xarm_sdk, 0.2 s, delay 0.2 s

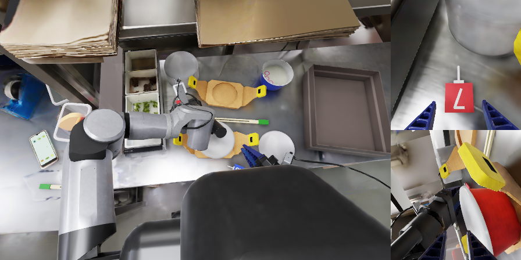R 259 -157 155, 87 44 -23, -29 6 -96, 24. L 494 51 86, 69 20 -69, 28 -96 0, 53. Camera 136 33 819, 30 -3 -95, -11 -99 0
right.set_servo_cartesian([258.8, -157.3, 154.9, -103.6, 10.3, -65.6])
right.set_gripper_position(198)
left.set_servo_cartesian([493.8, 51.3, 86.4, 179.9, -46.2, 16.4])
left.set_gripper_position(433)

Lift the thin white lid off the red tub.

right.set_servo_cartesian([217.4, -116.3, 115.7, -92.9, 0.0, -61.2])
right.set_gripper_position(188)
left.set_servo_cartesian([493.9, 51.3, 86.5, 179.9, -46.2, 16.4])
left.set_gripper_position(441)
